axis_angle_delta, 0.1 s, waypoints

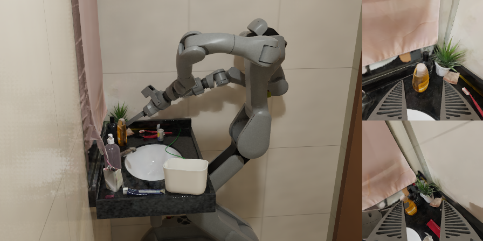R 432 -242 212, 91 -15 -38, -30 -88 -38, 90. L 580 -134 140, 70 -37 -61, -47 -88 0, 89. Camera 534 1786 836, -10 -93 -34, -99 10 0

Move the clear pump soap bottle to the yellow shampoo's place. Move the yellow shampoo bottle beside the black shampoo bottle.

right position: 0.0 0.0 0.1; rotation: -0.56 -0.26 0.79 0.3; gripper: 9.2
left position: -0.1 0.1 0.2; rotation: 0.39 0.64 0.66 0.8; gripper: 9.1
